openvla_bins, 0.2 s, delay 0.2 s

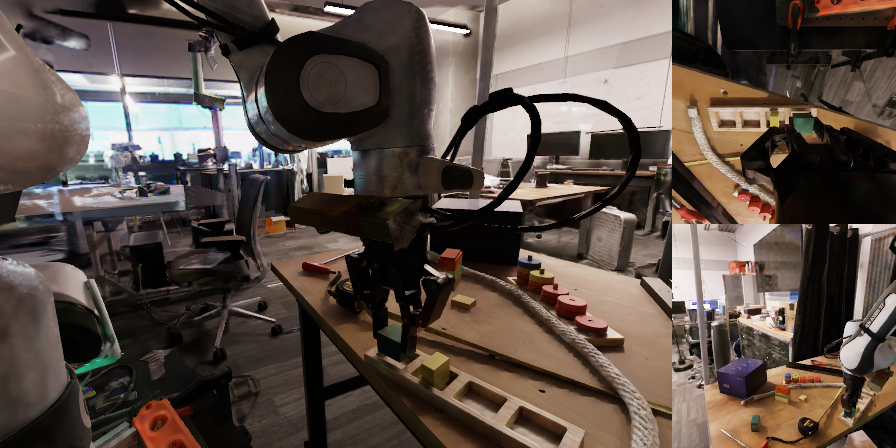R 70 131 395, 4 98 21, -67 -13 73, 33. Camera 258, -3 -98 -21

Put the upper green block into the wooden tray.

128 128 128 128 128 128 0
